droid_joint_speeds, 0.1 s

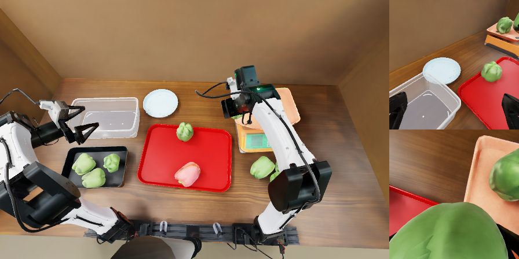R joints 13 104 100 -58 3 -5, 436 -156 223, 46 6 -89, 28 -96 7, 72. L joints 48 101 90 -82 73 93, 338 369 289, 68 -67 -29, -70 -72 3, 93. Camera -4 -12 845, 48 2 -88, 3 -100 0

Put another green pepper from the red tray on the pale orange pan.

[-0.23, 0.08, -0.10, 0.05, 0.32, 0.96, 0.31, 0.00, 0.00, 0.00, 0.00, 0.00, 0.00, 0.02]
